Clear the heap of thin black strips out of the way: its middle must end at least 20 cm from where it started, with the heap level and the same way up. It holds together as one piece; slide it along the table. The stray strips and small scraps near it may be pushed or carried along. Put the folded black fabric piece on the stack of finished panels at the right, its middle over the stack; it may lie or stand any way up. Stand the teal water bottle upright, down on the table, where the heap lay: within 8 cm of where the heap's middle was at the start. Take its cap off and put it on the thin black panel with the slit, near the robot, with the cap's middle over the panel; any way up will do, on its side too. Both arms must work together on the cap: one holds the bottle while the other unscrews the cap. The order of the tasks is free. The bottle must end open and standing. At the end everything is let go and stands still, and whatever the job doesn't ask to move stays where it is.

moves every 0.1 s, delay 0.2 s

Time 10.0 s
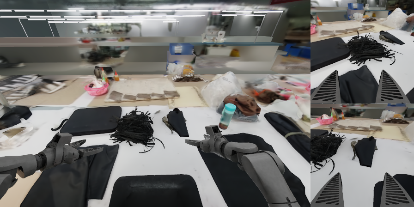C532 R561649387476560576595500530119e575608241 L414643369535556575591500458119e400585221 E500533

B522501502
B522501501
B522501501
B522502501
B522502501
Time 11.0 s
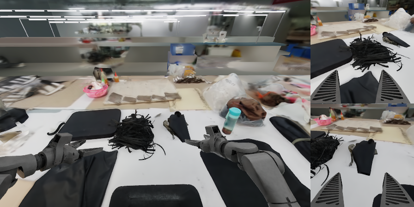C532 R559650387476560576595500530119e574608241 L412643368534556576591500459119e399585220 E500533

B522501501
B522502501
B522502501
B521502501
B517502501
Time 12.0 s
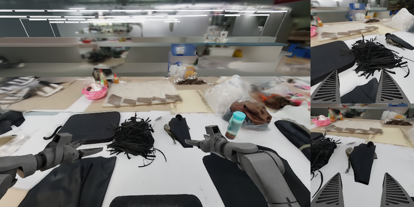C532 R559649386477560577596500529119e571608240 L412643369536556575590500457119e396584222 E500537

hold
E500635
E500635
E500596
E500528
hold
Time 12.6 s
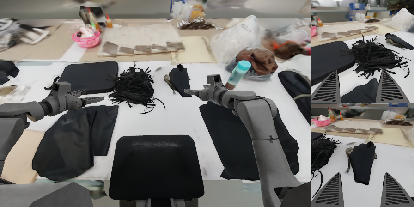C554 R560643386476560576595500530119e574602241 L413637367535556575591500458119e399579220 E500555

hold
R497514511498499500500
R494528522496498499500
R493531529496498498491
R495529531497498498491
R497527528498499499493
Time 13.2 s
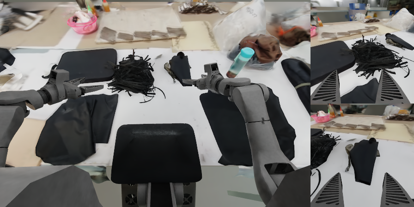C559 R558651390475564573595501532114e573599246 L414634367535556575591500458119e399576220 E500559

R498525525498499499500
R496524520
R496522517
R498513510
R500503505
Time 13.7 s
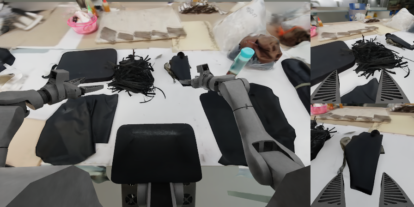C559 R556665400475567570594501533108e572598257 L414634367535556575591500458119e399576220 E500559

R500498502
R500498501
R500499501
R500500501
hold
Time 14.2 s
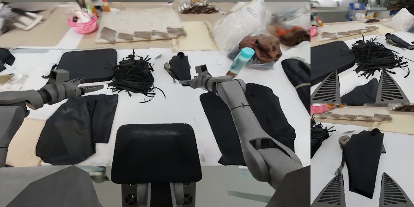C559 R556666401475567570594501533108e571598259 L414634367535556575591500458119e399576220 E500559

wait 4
R500501501
R500502501
R500502502
R500502502
R500502502
R500502501
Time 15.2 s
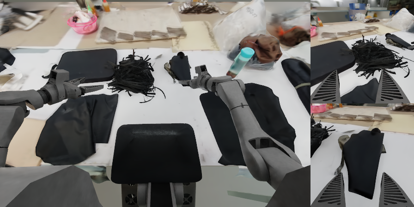C559 R556667402475567570594501533108e571598259 L414634367535556575591500458119e399576220 E500559

R500502501
R500502501
R500502502
R500502502
R500502502
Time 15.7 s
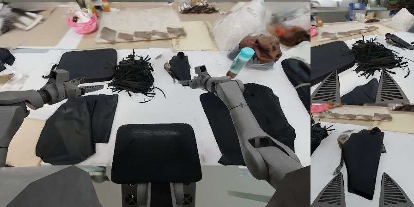C559 R556668402475567570594501533108e570598260 L414634367535556575591500458119e399576220 E500559

R500502501
R500502501
hold
R500502501
R500502501
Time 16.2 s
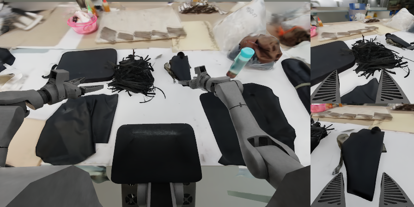C559 R556669403475567570594501533108e570597261 L414634367535556575591500458119e399576220 E500559

R500502500
R500502500
R500503500
R500503500
R500500500
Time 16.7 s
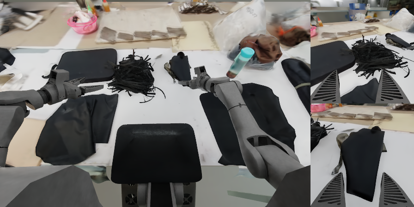C559 R556670403475566570594501533108e570597261 L414634367535556575591500458119e399576220 E500559

hold
hold
hold
R500499500
R500498500
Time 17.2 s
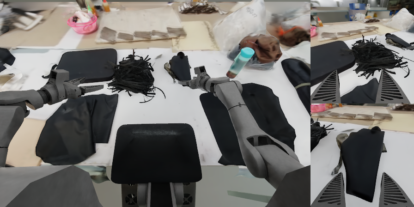C559 R556670403475566570594501533108e570597261 L414634367535556575591500458119e399576220 E500559

hold
hold
hold
hold
R500500500500500500460
R500500500501500500460
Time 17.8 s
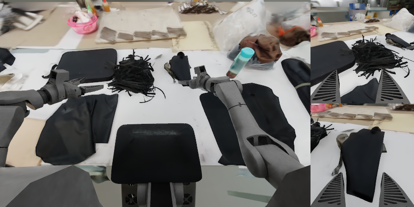C559 R556670403475567570594501533108e570597261 L414634367535556575591500458119e399576220 E500559

R500500500501500500460
R500502498500500500460
R501505496499500500460
R503510492497500500461
R502506495498500500476
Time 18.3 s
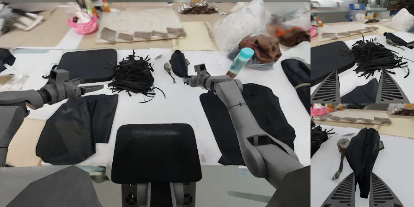C558 R555667406475565572594500533024e570597261 L414634367535555575591500458119e399576220 E500559

R502506495498500500479
R502506496498501500479
R502507496498501500480
R502494492501501501490
R503481489503500501490
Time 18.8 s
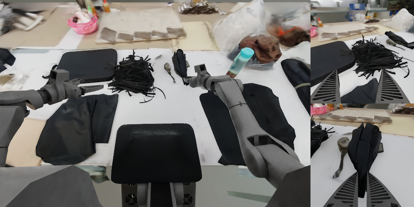C558 R555666405475565571594500534021e570598260 L414634367535555575591500458119e399576220 E500559

R503473487505500502490
R503472487505500502490
R501472487504500502490
R501471488504500502490
R501484492503500501490
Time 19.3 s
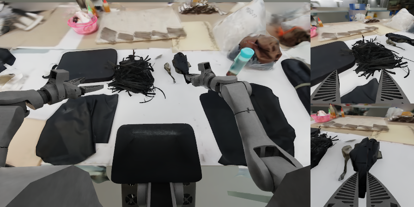C558 R556653400473559576594500533019e572599253 L414634367535555575591500458119e399576220 E500559

R501498495
R502502498
hold
hold
hold
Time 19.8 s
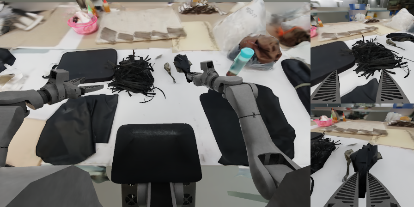C558 R556649398473557578594499534019e573599249 L414634367535555575591500458119e399576220 E500559

hold
hold
hold
R512489485501502501490 L507509505500501501488
R524477470503504501490 L515517510499503501488
R529477459503505501490 L517519513499505501481
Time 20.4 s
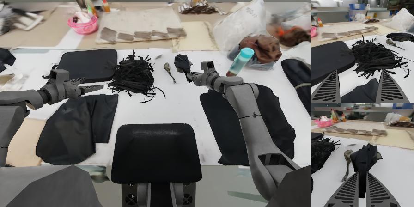C558 R558646397473555579595500532019e573599245 L415635368536556575590500457113e399577221 E500559

R528480457503505501490 L516517515500505501488
R528480457502505501490 L516518515500505501481
R526478457503505502490 L517518514499505501488
R526478458503505502490 L516517515499504501481
R526478458503505502490 L516517515500504501488
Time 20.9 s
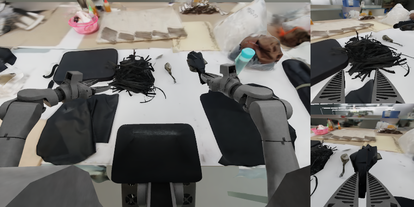C558 R575631378480549585597499523018e575598225 L425646374542558570586500449080e399579230 E500559

R528480459502505501490 L517518515500505501482
R528484459501505501490 L517518515499505501489
R530493458499504501490 L509509510500502500494
R532501458498504501490 L501501506
R535509458496504500490
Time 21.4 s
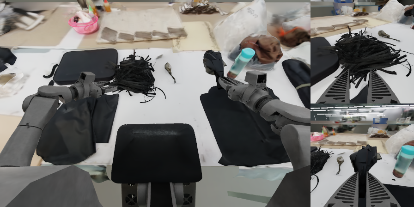C558 R591620359487545588599500515018e573592206 L434654380546559566582500443055e400580240 E500559

R535513458495504500490
R536515459495504500490
R536516459495504501490
R537518458495505501490
R538517458494505500490
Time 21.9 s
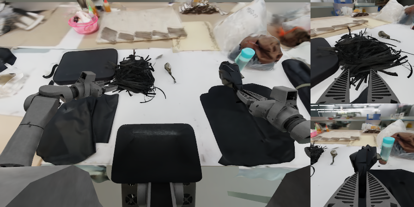C558 R610624339493551586600500508018e573585194 L434654380546559567582500443055e400580240 E500559

R537519458494504500490
R536520460494504500490
R533526462492505501490
R531530465491505501490
R527537468490505501490
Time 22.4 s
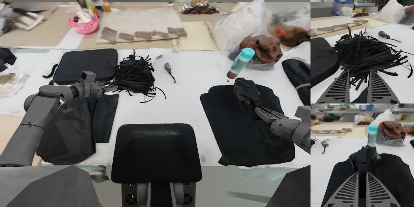C558 R628633320499559581600500500018e574580187 L434654380546559567582500443055e400580240 E500559

R526541471489505500490
R522542475489505500490
R517541479489504501490
R511535486491503501490
R508530490492502500490
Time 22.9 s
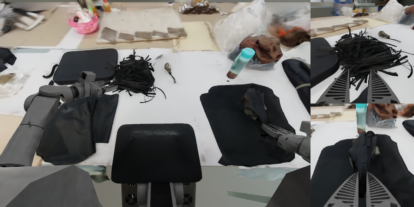C558 R640651306504572570600501493018e578579187 L434654380546559567582500443055e400580240 E500559

R504519495495501500490
R502509498
R501505499
R500504498
R500504498
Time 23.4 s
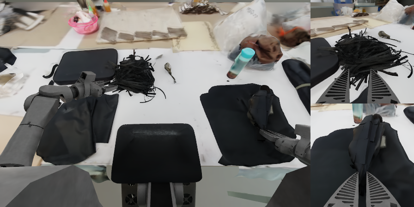C558 R642657304505576565600501492018e581580189 L434654380546559567582500443055e400580240 E500559

R500504499
R500502500
hold
hold
hold
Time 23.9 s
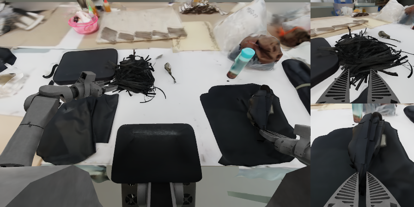C558 R642658304505576565600501491017e581580189 L434654380546559567582500443055e401581242 E500559

R500502499499500500528 L505511507
R500502499499500500528 L511522515500501500500
R500496500501500500540 L516525519
R499490501503501500533 L514520522
R499478501506501499532 L517515522
R498468501508501499519 L520511521
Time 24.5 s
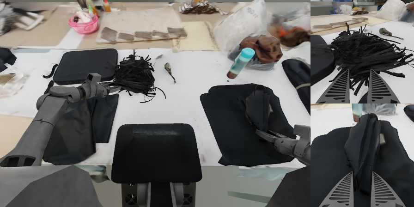C558 R642657304505576565600501491064e579580188 L438663386546559566582500443055e404583249 E500559

R497460501510501499517 L526505521
R496455501511502499511 L531502521500499500500
R495458506510502499515 L535501520
R494462511510502499510 L538501519499498499500
R493471523509502499510 L538500520
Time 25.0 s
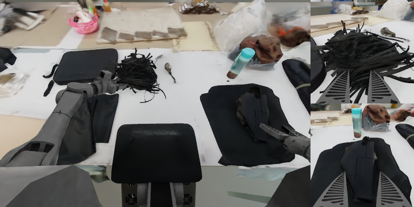C558 R640638306509564576599500488094e572579185 L450666397545559567583501444055e411586259 E500559

R493479532508503498506 L539501520499498499500
R489486543507503499507 L538500522
R489490546507504499505 L538500522500498500500
R489491548507503499507 L537500523
R489491548506503499505 L538501522499499499500
